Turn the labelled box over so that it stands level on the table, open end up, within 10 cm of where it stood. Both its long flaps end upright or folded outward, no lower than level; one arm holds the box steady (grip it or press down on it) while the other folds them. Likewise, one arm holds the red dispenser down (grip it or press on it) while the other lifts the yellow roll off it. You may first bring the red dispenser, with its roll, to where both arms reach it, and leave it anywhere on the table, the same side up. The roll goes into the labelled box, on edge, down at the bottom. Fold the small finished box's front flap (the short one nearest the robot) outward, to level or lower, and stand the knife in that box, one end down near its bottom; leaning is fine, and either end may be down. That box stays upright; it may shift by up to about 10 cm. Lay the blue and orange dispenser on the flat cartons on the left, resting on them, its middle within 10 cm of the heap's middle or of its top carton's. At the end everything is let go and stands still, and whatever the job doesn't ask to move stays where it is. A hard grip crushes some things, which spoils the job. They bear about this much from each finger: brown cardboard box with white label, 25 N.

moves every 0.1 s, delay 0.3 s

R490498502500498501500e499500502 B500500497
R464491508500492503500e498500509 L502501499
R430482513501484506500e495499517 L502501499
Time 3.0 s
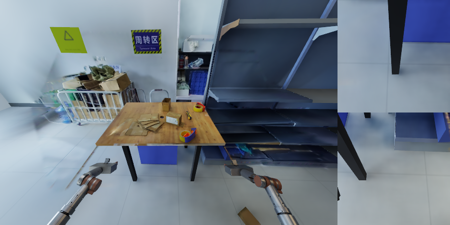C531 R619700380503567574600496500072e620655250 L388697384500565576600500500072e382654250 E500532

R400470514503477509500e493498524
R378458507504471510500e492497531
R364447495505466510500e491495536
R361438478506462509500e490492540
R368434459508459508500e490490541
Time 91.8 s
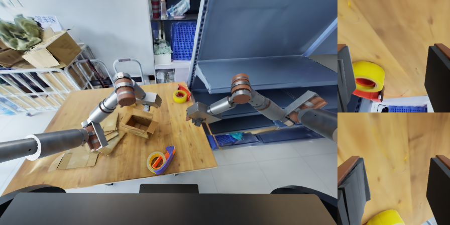C551 R529629338455585527412452502034e631600318 L479622355526591533407514534040e408611319 E500552

L505489473493506499500e506492504
L503491480495504499500e505494503
L502495488497502500500e503496502
L501498496e501498501
hold
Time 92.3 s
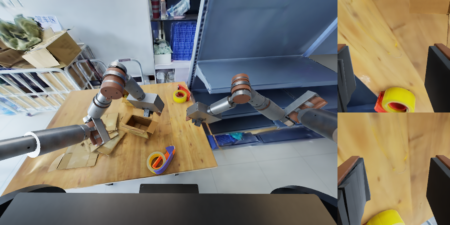C551 R529629338455585527412452502034e631600318 L483615338532593515412524540040e411607322 E500552

hold
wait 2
L501509490497501502500e501502499
L501530466488504510500e506504496
L498548440479507519500e512505494
L490553425475508524500e515506492
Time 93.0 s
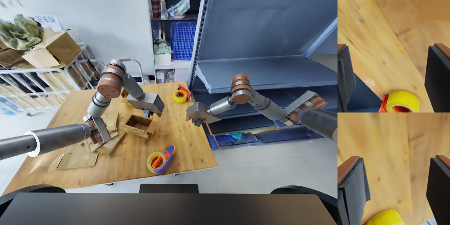C551 R529629338455585527412452502034e631600318 L483616335532594512412524540040e413606322 E500552

L482546424476508526500e515507491
L479532437481507523500e514505492
L485516462488504515500e509503495
L494505486496502506500e504501498
L499501498
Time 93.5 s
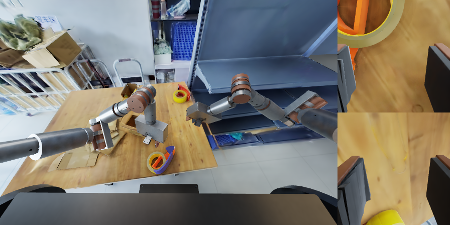C551 R529629338455585527412452502034e631600318 L476640299488595470411503546040e418609319 E500552

hold
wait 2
L499509499e498508495
L496529497e494525482
L492542494e490536472
L492534493e491529476
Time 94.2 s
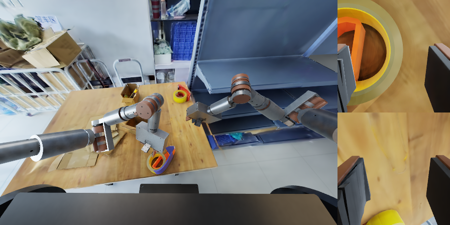C551 R529629338455585527412452502034e631600318 L474642295483593467412501547040e420612316 E500552

L496515495e495513489
L499503498
hold
hold
hold
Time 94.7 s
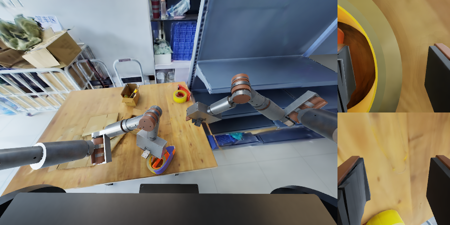C551 R529629338455585527412452502034e631600318 L472655293482593467412500548040e417621308 E500552

L500500500500500500460
L500500500500500500460
L500500500500500500480
L500500500500500500480
L500500500500500500480
hold
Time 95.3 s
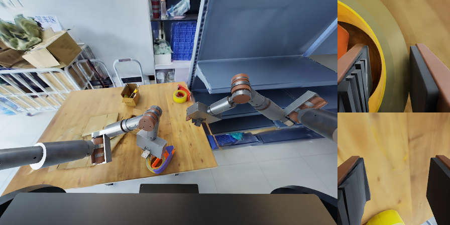C551 R529629338455585527412452502034e631600318 L472655293482593467412500548021e418620309 E500552

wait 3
L501495501e500497503
L503480503499499499490e503486513
L505463506e504473523
L506449506e507461530
L503441504e507454531
L499441501e505452529
L497446498e504454524
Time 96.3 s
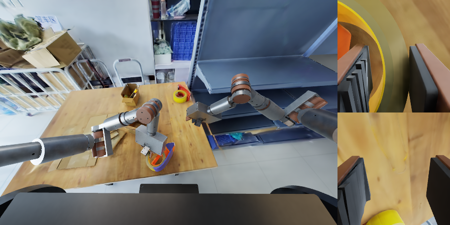C551 R529629338455585527412452502034e631600318 L473641295483592466412501547020e419610316 E500552

L495457497501501500490e503462517
L496474498e502476510
L499490500e502491503
hold
hold
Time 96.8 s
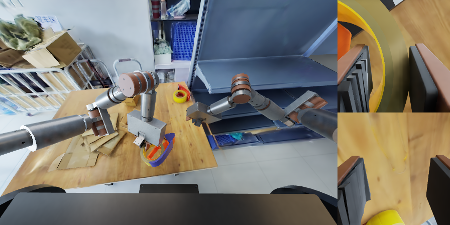C551 R529629338455585527412452502034e631600318 L472616293483593467412501548020e422591327 E500552

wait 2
L496500504499499500490e494502501
L484500516496496497490e475507505
L469499531493493493490e450513508
L454498543492491490490e432515506
L441496547493489488490e419514501
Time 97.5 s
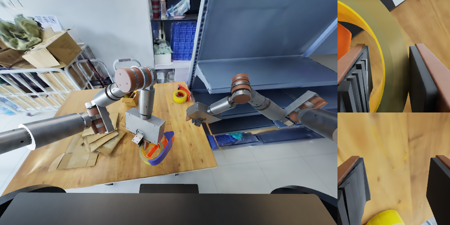C551 R529629338455585527412452502034e632600318 L467615298487592462411506544020e410591329 E500552

L433493547496487487490e415509494
L430490542500488488490e418504488
L434489534503490490490e429499484
L447490524504492493490e445496485
L468494513503495496490e467497489
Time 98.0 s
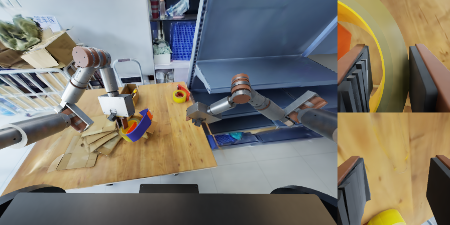C551 R529629338455585527412452502034e631600318 L438612320514588455408528527020e379596328 E500552

L487498504e488499495
L497499500
L500500500
hold
hold
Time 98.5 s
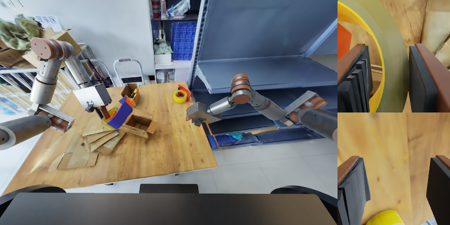C551 R529629338455585527412452502034e632600318 L422609327523589460408534521020e357596322 E500552

L490507506497492502490e491504494
L462526520491471507490e468513477
L427545530485451514490e446517458
L402552526482443518490e438512448
L400544515484449518490e446504451
L429527505490467513490e466499467
L471510500496488506490e487499487
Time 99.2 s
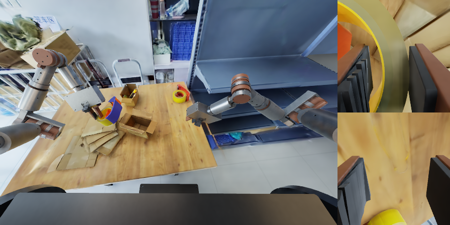C551 R529629338455585527412452502034e631600318 L395625338533586461412514456020e344600312 E500552

L494502499
L500500500
hold
hold
hold
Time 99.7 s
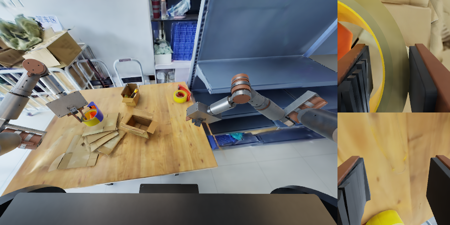C551 R529629338455585527412452502034e631600318 L377631340534587464428499431020e331601300 E500552

hold
L501517501e501508494
L501550501e504522486
L500556497e504524483
L500528496e502512490
L500506498
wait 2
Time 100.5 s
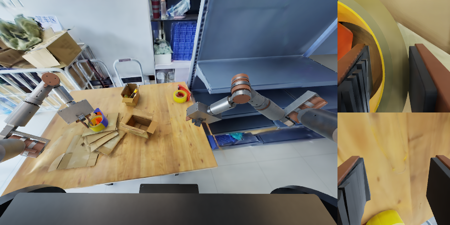C551 R529629338455585527412452502034e631600318 L378648340534587464427500432020e333607297 E500552

hold
L499501500500499500518
L499501500500499500518
L499500498500500500509
L498499498
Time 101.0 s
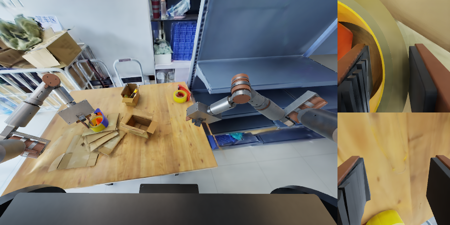C551 R529629338455585527412452502034e631600318 L378648339534587464428500431028e333607296 E500552

L497494500
L496489502e492488502
L497487503e491486503
L496487503
L496487504
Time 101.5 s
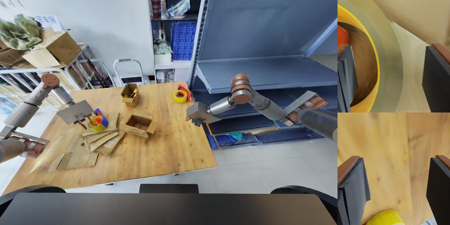C551 R529629338455585527412452502034e631600318 L376646339534587464428500431037e332606296 E500552

L498492502
L499492501
L499488501
L499487502e492486502
L499487502e491484502
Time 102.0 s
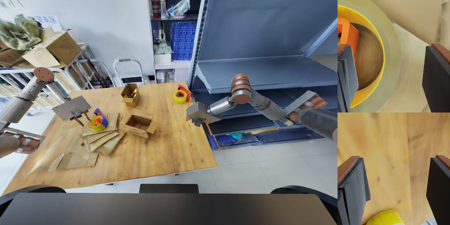C551 R529629338455585527412452502034e631600318 L375640340534587464428500431037e329601298 E500552

L497487501
L498486502
L499487502
L500494501
Le495494499
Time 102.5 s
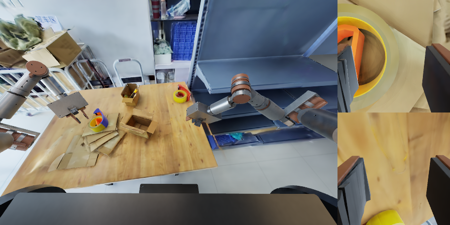C551 R529629338455585527412452502034e631600318 L375632341534587464428500431037e327595300 E500552

Le495495498
hold
hold
hold
R499502505501501500500e499500500
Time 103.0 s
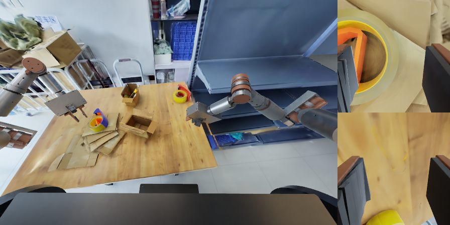C551 R529629338455585527412452502034e631600318 L375631341534587464428500431037e326593300 E500552

R496505521503503498500e493499503
R494510540505507496500e484498506
R494515556507509493500e478496508
R497519566509510490500e472494510
R501519572512511488500e469492510
R508518573513511485500e467491509
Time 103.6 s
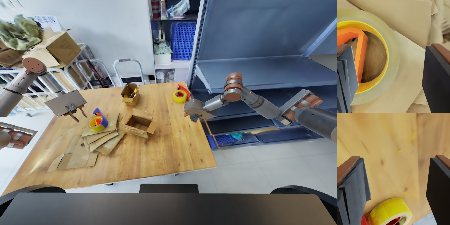C551 R528634355464585538409458508034e625599320 L375631341534587464428500431037e326593300 E500552

R514515569514510483500e466490508
R517509563514508482500e468489507
R519503555513507483500e471488506
R518498545512505485500e475490504
R515495532509503487500e481492503
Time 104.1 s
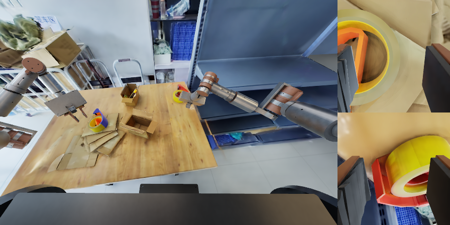C551 R535643394499578562403484519034e610594325 L374631341534587464428500431037e326593300 E500552

R508496518505502493500e488495501
R502498506e495498500
hold
hold
hold
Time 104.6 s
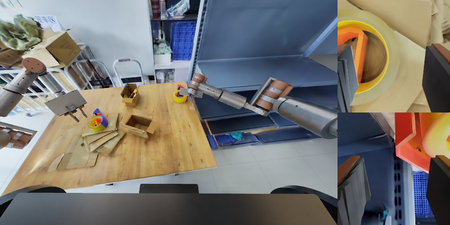C551 R541642409516567572403499523034e601591327 L374631341534587464428500431037e326593300 E500552

hold
R499499500500500500484
R500498500500500500484
R500499500500500500495
hold
hold
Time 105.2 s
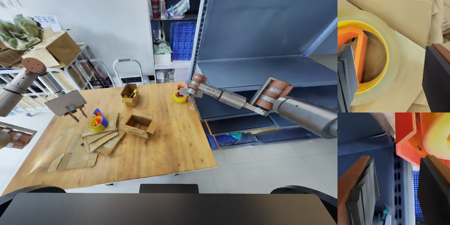C551 R541642409516567572403499523020e600591327 L374631341534587464428500431037e326593300 E500552

hold
R500507506e496502499
R501522516500501500500e490506497
R503525516e488507496
R502513506e494504498
R500503500
hold
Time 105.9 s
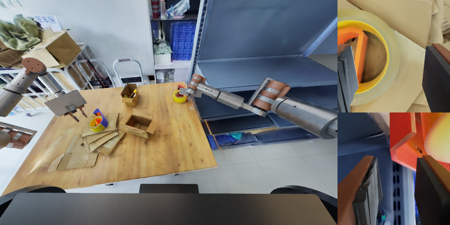C551 R542648414517567572403499524020e599591326 L374631341534587464428500431037e326593300 E500552

hold
hold
R500500500500500500480
R500500500500500500480
R500500500500500499490
R500500500500500500492
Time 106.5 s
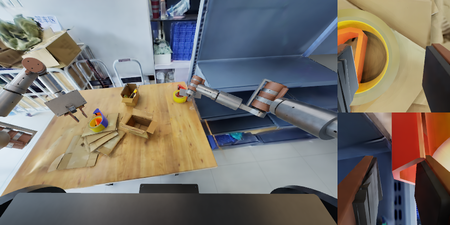C551 R542648415517567572403498524011e598592326 L374631341534587464428500431037e326593300 E500552

R499500500500500500492
R501501500500500500492
hold
hold
hold
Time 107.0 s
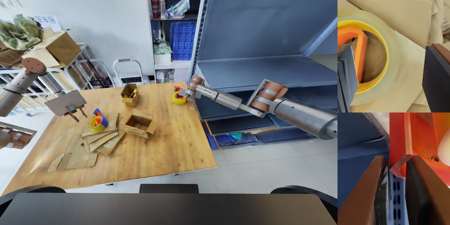C551 R542648414517567572403499524009e599592326 L374631341534587464428500431037e326593300 E500552

hold
R498499499500499500492e501499500
R494496497500494500492e508499501
R490493492501488500492e519500501
R488491486502485501492e528499501
R486490478501481501492e534498501
R486491468501478500492e538497499
R488493460500478500492e539497498
R491496453499478499492e538496496
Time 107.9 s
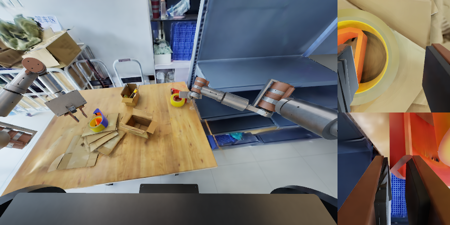C551 R534645405495566575400499494009e611592326 L374631341534587464428500431037e326593300 E500552

R494497451500480499492e535495495
R497499455499483499492e530495495
R499500463499487500492e523496495
R501500477499493500492e514498497
R501500492e505499499
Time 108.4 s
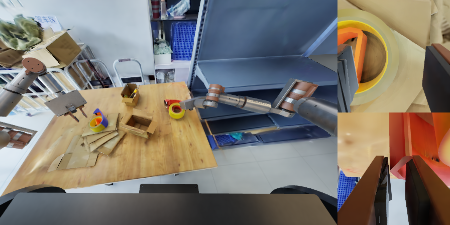C551 R529643380468567567410500457009e627590324 L374631341534587464428500431037e326593300 E500552

hold
hold
hold
hold
R499507497500498500492e502504498
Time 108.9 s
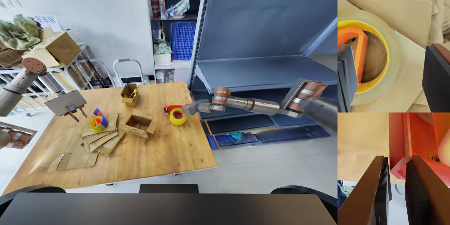C551 R529643376465568565412500453009e632590323 L374631341534587464428500431037e326593300 E500552

R497519491500495500492e506509494
R497522489500494500492e506510494
R500512493e504505497
R501503498
hold
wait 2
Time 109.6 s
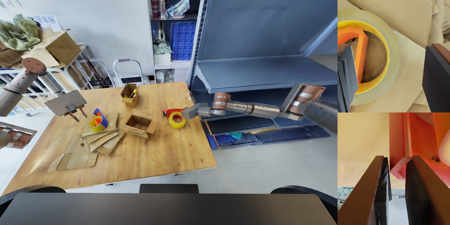C551 R527648373461567563414498448009e633592321 L374631341534587464428500431037e328593302 E500552

L509501505500500498500e505502505
L536502518500498495500e518505518
L571501532500497493500e537507535
L600494540500499492500e555502549
L621482541501500492500e569491556
L630471535502501495500e577478555
L626464525504503498500e580466548
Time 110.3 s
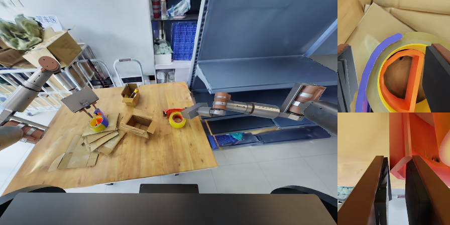C551 R527648374461567563415499448009e633592321 L403631353544583465431506428037e342592313 E500552

L611462515506503500500e573460537
L585467506506502501500e558463524
L551478501505502501500e536475512
L519491500e514490504
L503499500
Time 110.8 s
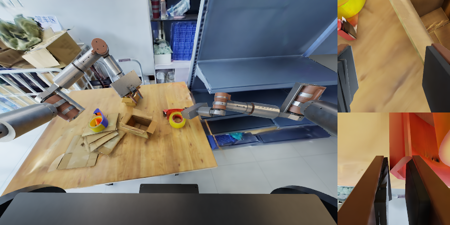C551 R528648373461567563415499448009e633592321 L465614365547583470430515430037e376581334 E500552

hold
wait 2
L509507499499500502500e510501501
L531525495499502505500e534505501
L555543487499504508500e560509498
L568552478500506510500e577509492
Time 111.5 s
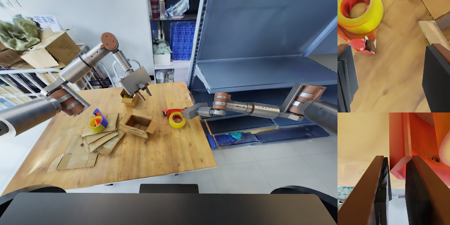C551 R527648373460567563415499448009e633592321 L472615365544585471429513431037e392577336 E500552

L567551471502507511500e579506486
L555541470503507510500e567502483
L534523479502505507500e544499487
L514508491501502503500e518499494
L503501498
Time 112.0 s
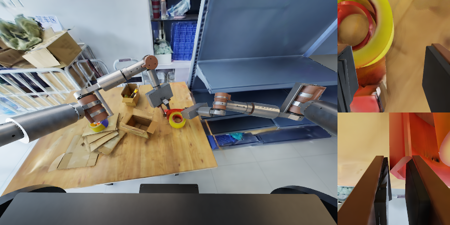C551 R527648373461567563415499448009e633592321 L501638354526592470421502438037e416579333 E500552

hold
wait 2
L501512498e501506498
L503535495e502518494
L503539494e503519493
L501519496e501510496
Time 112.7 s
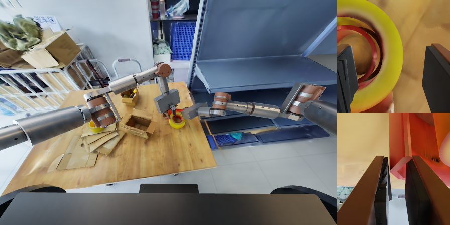C551 R527648373461567563415499448009e633592321 L505642351523593471420501440037e425580329 E500552

L500503498
L500500499
hold
hold
hold
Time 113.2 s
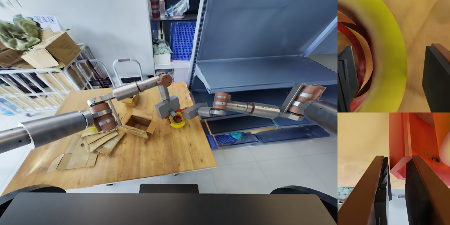C551 R527648373461567563415499448009e633592321 L505652350523593471420500440037e426585328 E500552

L500501500500500500463
L500501500500500500463
L500501500500500500477
L500500500500500500477
L500500500500500500478
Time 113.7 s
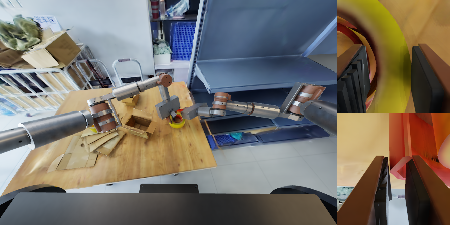C551 R527648373460567562415498448009e633592321 L506652350523593471420501440023e426585328 E500552

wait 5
L500496500
L500492500
L500489501
L500487501
L500486500
L500486500e501500500
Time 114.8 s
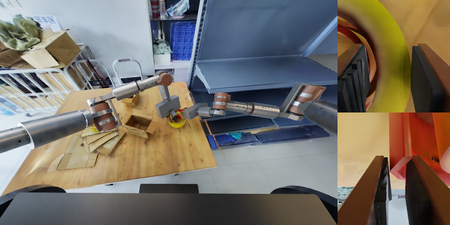C551 R527648373460567562415498448009e633592321 L506649350522593471420501440023e426584328 E500552

L500486501e502499499
L501492500
L500498500
hold
hold
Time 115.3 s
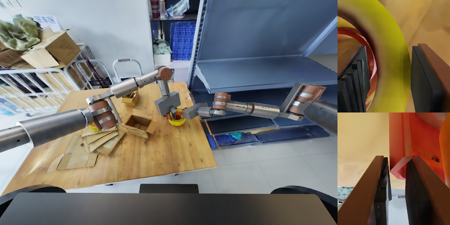C551 R527648373460567563415499448009e633592321 L505643350522593471420500440023e426583328 E500552

hold
L498500499e497502501
L493499494e488509502
L487499488e479516502
L481500483e472520502
L478501481e470521501
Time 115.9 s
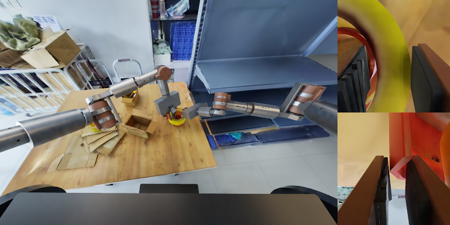C551 R527648373460567563415499448009e633592321 L504642349523593471420501440023e423585329 E500552

L480501483e474518500
L487501488e483511499
L494501495e493505500
hold
hold
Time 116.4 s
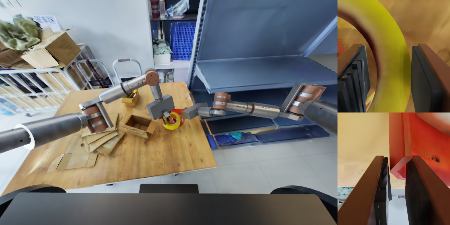C551 R527648373460567563415499448009e633592321 L495642340523593471420500440023e412592329 E500552

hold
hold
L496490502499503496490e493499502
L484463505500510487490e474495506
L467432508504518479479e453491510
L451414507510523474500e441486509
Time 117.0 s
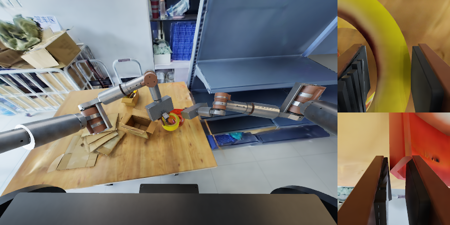C551 R527648373460567563415499448009e633592321 L494640340524592469419502442022e406592330 E500552

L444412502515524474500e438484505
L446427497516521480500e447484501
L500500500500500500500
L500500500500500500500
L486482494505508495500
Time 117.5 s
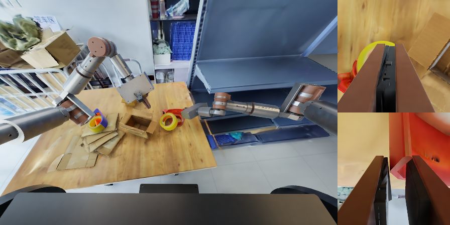C551 R527648373460567563415498448009e633592321 L469598341550581470413547484000e385588333 E500552

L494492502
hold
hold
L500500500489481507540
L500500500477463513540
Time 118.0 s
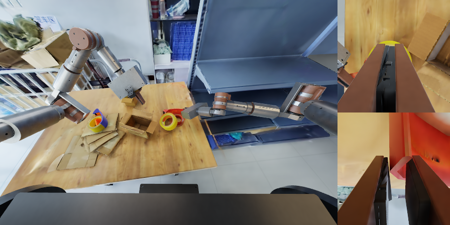C551 R527648373461567563415499448009e633592321 L469598341549582470413544477009e381586334 E500552

L500500499475460514532
L499501500476459515510
L499500500487478508500
L500500500498497501500e504503500
Le505503500
hold
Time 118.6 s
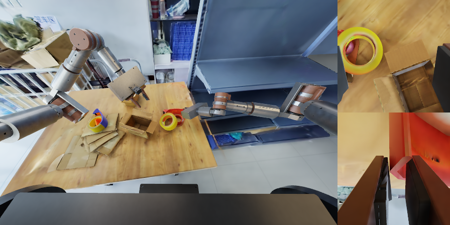C551 R527648373461567563415499448009e633592321 L469598340550581470439508421049e379585334 E500552

hold
hold
L501503501500499501500e502501500
L504513502500496504500e506507499
L509525503499491507500e512514497
L514534503499487508500e517521494
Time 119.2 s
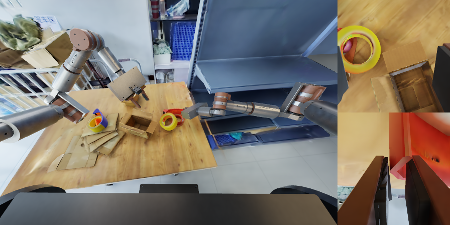C551 R527648373461567563415499448009e633592321 L470599341549582470439508421049e381587333 E500552

L517541502499484509500e522526491
L520544500500482510500e525529488
L522544498500480510500e528531485
L524542496501479508500e529533482
L525538494502478506500e529533479
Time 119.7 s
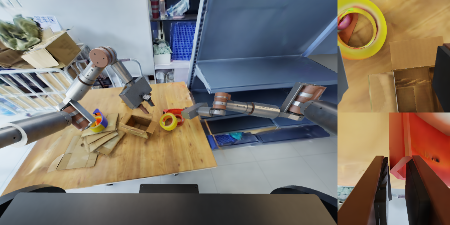C551 R527648373461567563415499448009e633592321 L477618343542589483463499407049e390597329 E500552

L525532493502478504500e528531477
L525525492503479501500e527528476
L524518491503480500500e525525476
L521513491502482499500e522520478
L517508492501485497500e517516481
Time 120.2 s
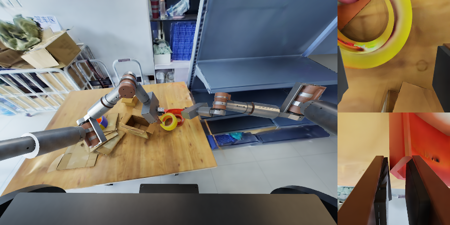C551 R527648373461567563415499448009e633592321 L490637342536593504506501400049e404613319 E500552

L512504493501489498500e512512486
L507502495501494499500e508506492
L503501498e503503497
hold
hold
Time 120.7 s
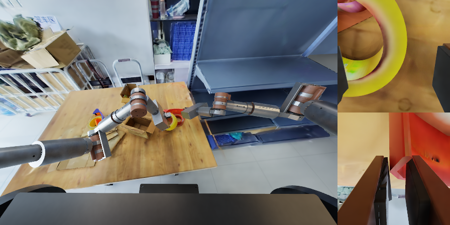C551 R527648373461567563415499448009e633592321 L498641339536592515531504405049e413621310 E500552

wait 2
L506514502499500500500e500504496
L516540507498500499500e499510490
L515546506e498511489
L505524501e499505495
L500505500
